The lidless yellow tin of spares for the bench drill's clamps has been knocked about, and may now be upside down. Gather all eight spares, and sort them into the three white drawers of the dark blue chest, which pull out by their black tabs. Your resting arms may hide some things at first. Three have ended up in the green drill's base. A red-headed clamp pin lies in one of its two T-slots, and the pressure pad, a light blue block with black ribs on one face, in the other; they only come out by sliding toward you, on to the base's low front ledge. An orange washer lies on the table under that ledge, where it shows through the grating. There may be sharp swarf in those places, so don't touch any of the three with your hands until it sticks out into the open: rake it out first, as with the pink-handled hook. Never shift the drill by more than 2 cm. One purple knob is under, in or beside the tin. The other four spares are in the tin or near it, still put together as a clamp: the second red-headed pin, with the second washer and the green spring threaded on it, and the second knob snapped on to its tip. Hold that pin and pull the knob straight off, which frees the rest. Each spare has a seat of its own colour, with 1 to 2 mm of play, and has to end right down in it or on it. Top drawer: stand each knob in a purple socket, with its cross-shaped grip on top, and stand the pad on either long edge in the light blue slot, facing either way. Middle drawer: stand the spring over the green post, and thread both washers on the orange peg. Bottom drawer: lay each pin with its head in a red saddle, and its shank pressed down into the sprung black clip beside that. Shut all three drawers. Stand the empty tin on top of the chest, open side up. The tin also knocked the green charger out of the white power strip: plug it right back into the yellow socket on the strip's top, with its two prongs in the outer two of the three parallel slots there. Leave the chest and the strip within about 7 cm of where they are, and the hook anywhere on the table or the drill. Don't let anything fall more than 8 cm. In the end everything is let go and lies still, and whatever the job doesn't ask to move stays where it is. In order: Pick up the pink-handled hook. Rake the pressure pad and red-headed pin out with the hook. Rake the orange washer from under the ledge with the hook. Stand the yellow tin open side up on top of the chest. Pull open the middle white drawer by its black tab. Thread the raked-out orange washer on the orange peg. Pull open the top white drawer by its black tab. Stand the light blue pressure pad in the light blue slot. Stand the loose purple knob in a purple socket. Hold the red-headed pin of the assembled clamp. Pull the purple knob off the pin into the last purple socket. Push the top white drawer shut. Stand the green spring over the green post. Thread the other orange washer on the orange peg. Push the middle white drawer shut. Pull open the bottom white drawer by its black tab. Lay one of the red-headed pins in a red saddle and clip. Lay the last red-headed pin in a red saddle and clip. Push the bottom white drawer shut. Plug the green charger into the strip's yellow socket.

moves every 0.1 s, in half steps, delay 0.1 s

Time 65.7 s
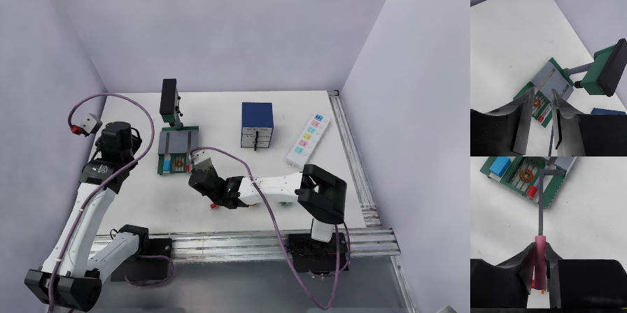C559 R469710355455555570583497556014 L418667372459544580563450560025

R432502465501502513490
R433510471502504515490
R422522464502502515490
R425538462502500515490
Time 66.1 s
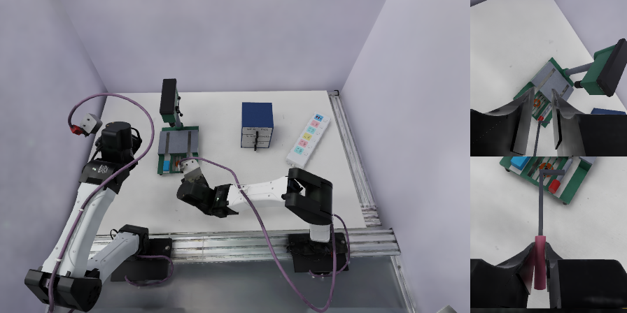C559 R462715349454556569582497557014 L418667372459544580563450560025

R432536465502500515490
R441526478502502520490
R446514490502504520490
R448500493503504521490
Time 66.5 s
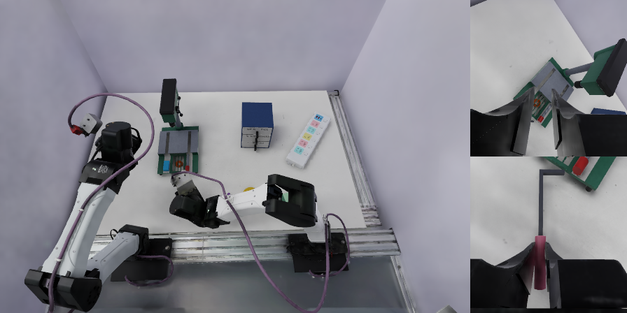C559 R458725343454558567581495559014 L418667372459544580563450560025

R453496494504502519490
R460494495503502517490
R464494497502502515490
R467492498502502515490
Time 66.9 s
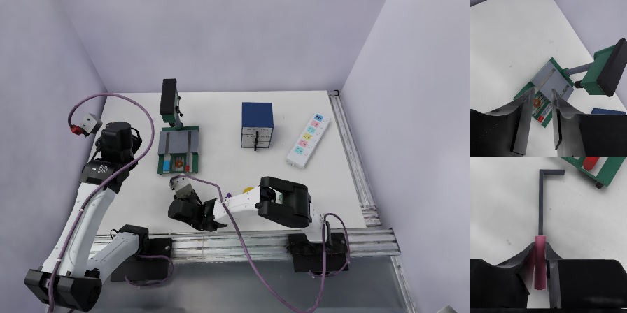C559 R456728342453557567580496559014 L417667372459544580563450560025

R469494499502502515490
R469494499502502515490
R469498499503502514490
R474502499502502512490
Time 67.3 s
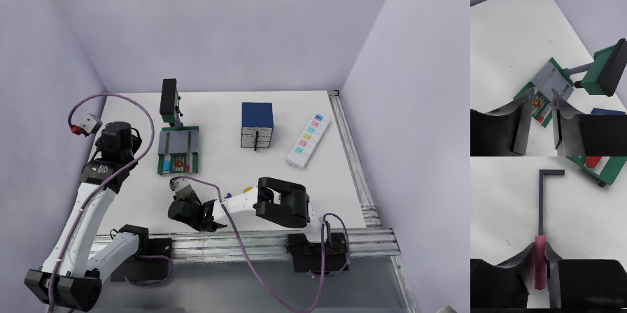C559 R456729342453557567580496559014 L417667372459544580563450560025

R476500498502502512490
R477498497501502511490
R479498496501502511490
R480496497500502509490
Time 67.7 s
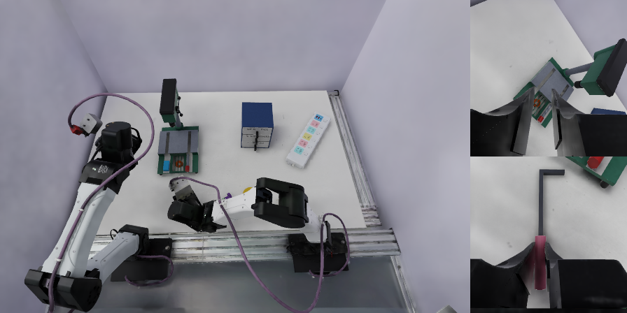C559 R455730342453556568581497559014 L417667372459544580563450560025

R480496497500502509490
R480496497500502509490
R480496497500502509490
R485494497499500507490
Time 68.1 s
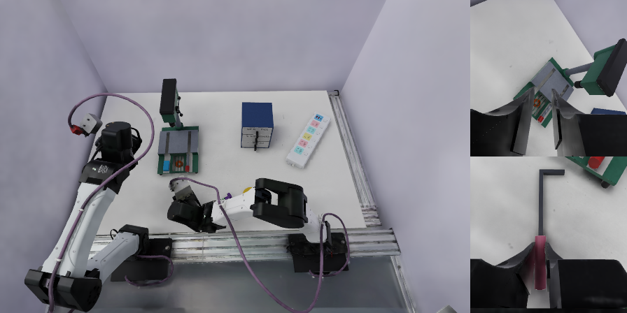C559 R454730342452555569581498558014 L417667372459544580563450560025

R487494498
R493492499
R493494499
R496494500
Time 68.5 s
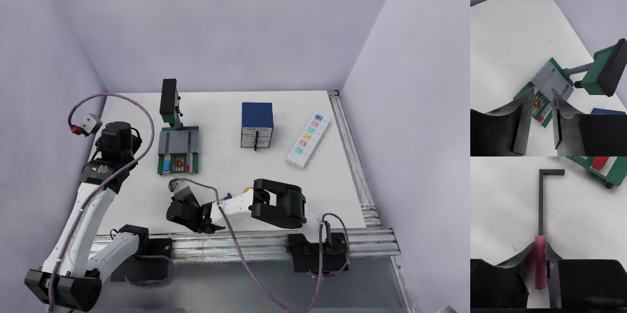C559 R453730342452554569581499558014 L417667372459544580563450560025

R497496499
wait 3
R493498508501502502490
R489498520502506503490
R482500529502506503490
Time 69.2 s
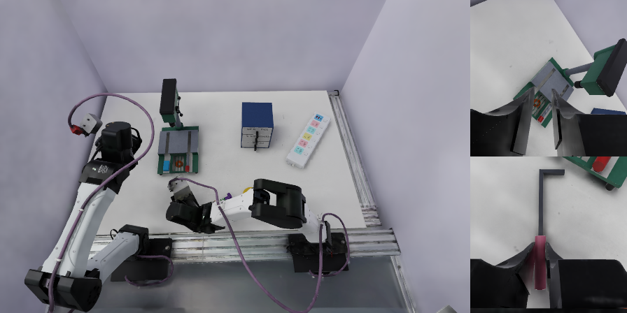C559 R452729342451553569581500558014 L417667372459544580563450560025

R480504534503504501490
R485508538
R487508546
R489506550
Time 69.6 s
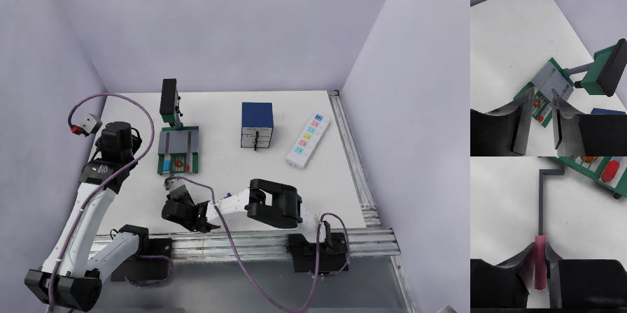C559 R447729345450552570582502557014 L417667372459544580563450560025

R487504549
R486506545501498495490
R488508544501498493490
R490506543501498493490
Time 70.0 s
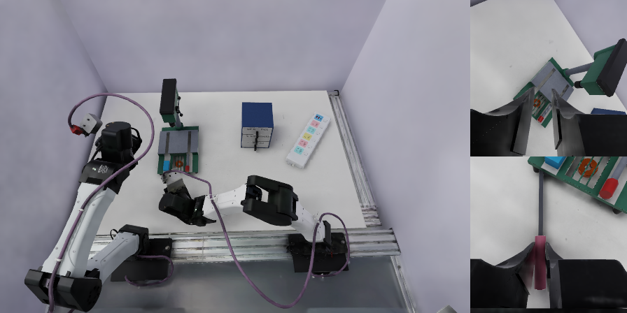C559 R444729350450551570583503556014 L417667372458544580563450560025

R493506541502500492490
R493504536501498495490
R499506526501498493490
R499506523501498493490
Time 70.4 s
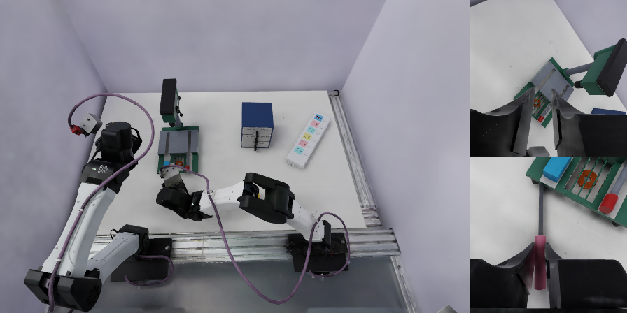C559 R442729354451551570583503556014 L417667372458544580563450560025

R498506524501498495490
R497506527
R495506528
R498506524
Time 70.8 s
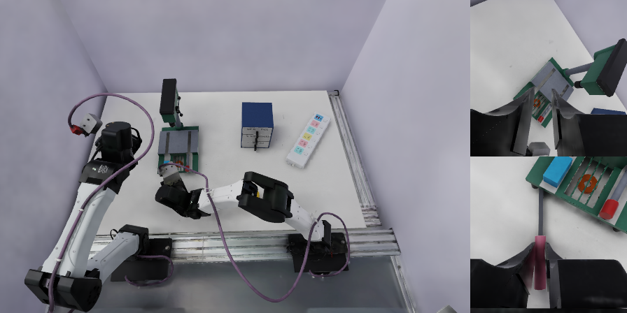C559 R441729356451551570583503556014 L417667372458544580563450560025

R500506521
R504504516
R505504513
R504504511
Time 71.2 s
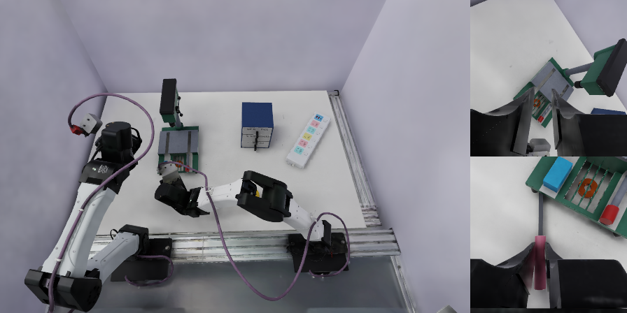C559 R440729357451551570583502556014 L417667372458544580563450560025

R505504509
R505504504
R505504501
R504504500
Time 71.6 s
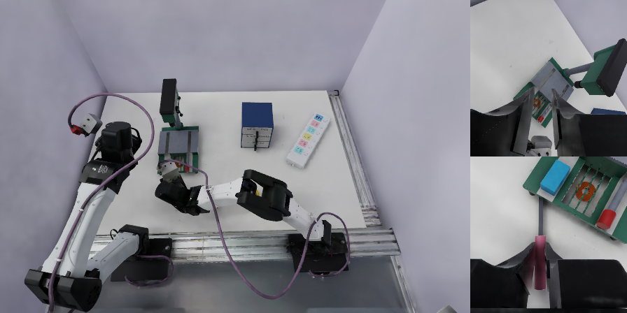C559 R440729358451552570582501557014 L417667372458544580563450560025

R503504498
R504504500
R502504499
R502504499
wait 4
R508502507497500499490
R516502512496500498490
R527504519494500497490
R533502522493500495490
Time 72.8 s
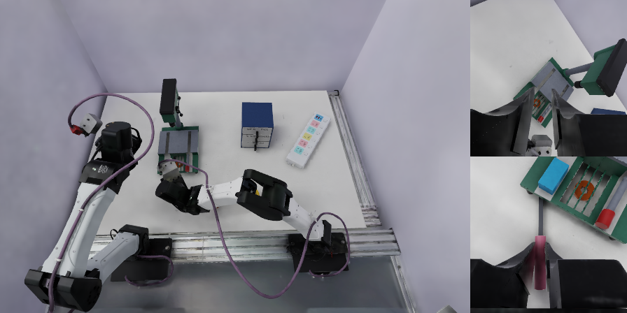C559 R441730360452553570583501556014 L417667372458544580563450560025

R538502522493498495490
R542500517493498495490
R544496516494496494490
R547494517493498492490
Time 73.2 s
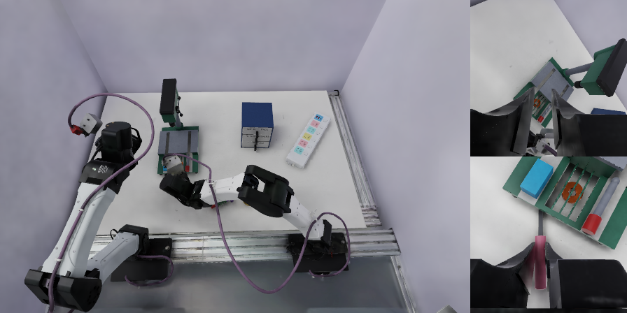C559 R445731364453555569583502556014 L417667372458544580563450560025

R541494511494498494490
R533496502494498494490
R532498484492498491490
R532500471489496488490
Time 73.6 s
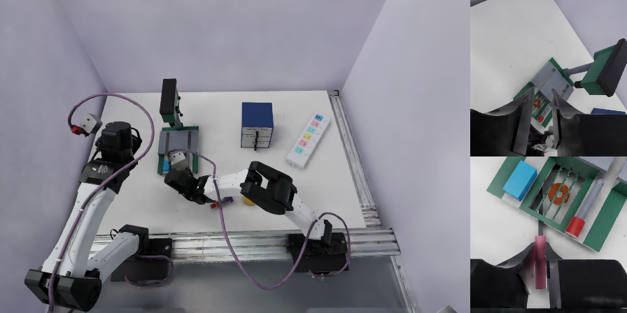C559 R447731367454557568583502555014 L417667372458544580563450560025

R537500463486496487490
R536500459483496487490
R534500455484498488490
R535498452485498490490
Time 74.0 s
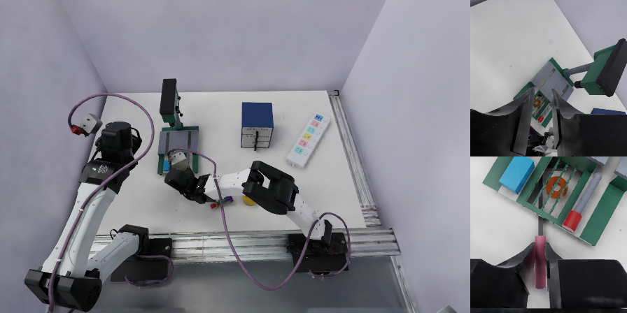C559 R450731365456561566583500555014 L417667372458544580563450560025

R536498450487500494490
R538498446488500495490
R540498441490498494490
R538496437491498496490
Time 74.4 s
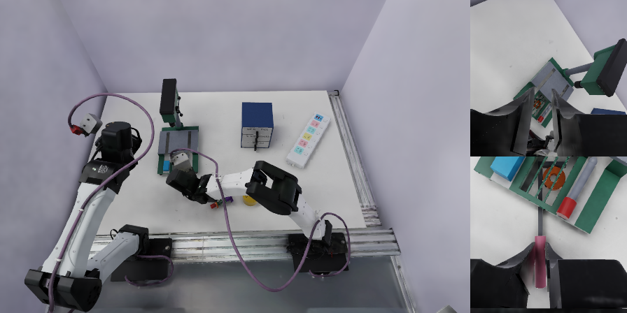C559 R454731362458564564584500554014 L417667372458544580563450560025

R538496437491498496490
R538496437491498496490
R537496440492500498490
R538496442494500497490
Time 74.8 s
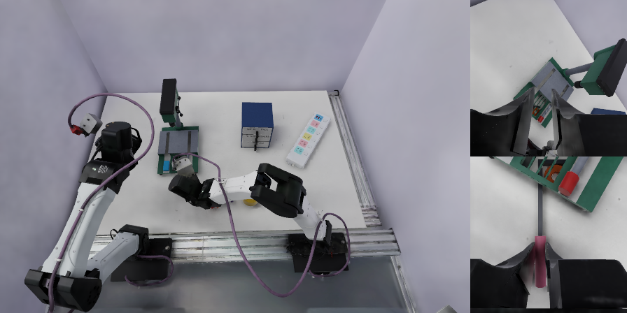C559 R457731356458566562583500555014 L417667372458544580563450560025

R532496454494500497490
R531496457495500496490
R531496462
R535496460
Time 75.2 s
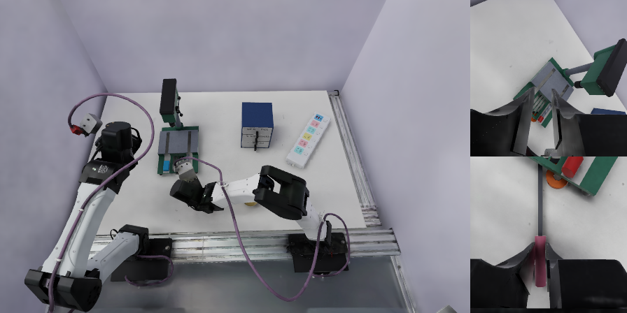C559 R459731352459568561583501556014 L417667372458544580563450560025

R532496463
R529496465
R528494468496502498490
R531496466
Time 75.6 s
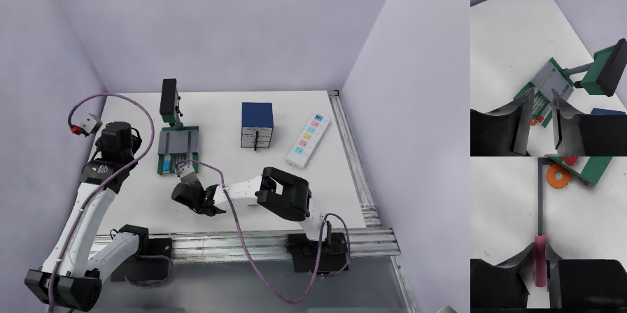C559 R460731349459568560583501556014 L417667372458544580563450560025

R532494463
R530496467
R525494474
R523494480
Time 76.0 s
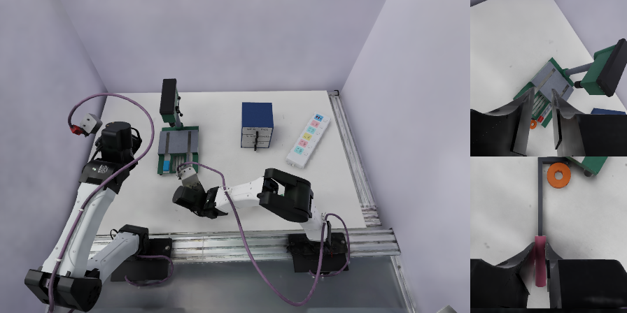C559 R462731347459569560583501556014 L417667372458544580563450560025

R522494483
R522494483
R522494483
R519494485
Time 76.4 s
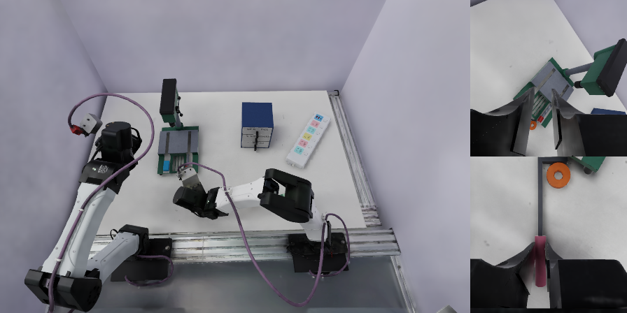C559 R463731346459569559583501556014 L417667372458544580563450560025

R509494492
R502494499
R498496504
R498496504
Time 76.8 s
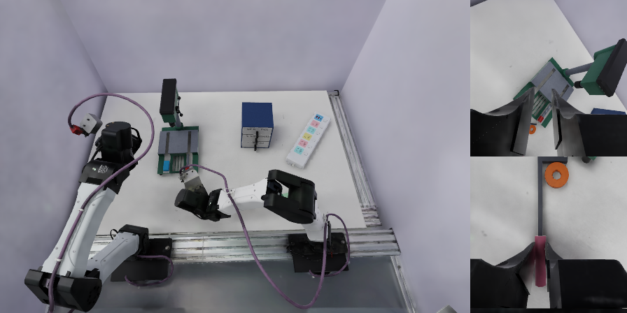C559 R465731344460570559583501556014 L417667372458544580563450560025

R498496504
R498496504
R498496504
R497496502
